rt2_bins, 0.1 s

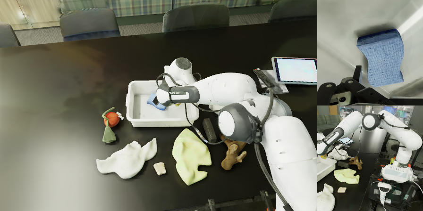R 771 267 68, 24 23 -94, -68 74 1, 88. Camera -43 373 1073, 61 -7 -79, -11 -99 0

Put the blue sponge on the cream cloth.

0 129 129 124 127 128 128 0
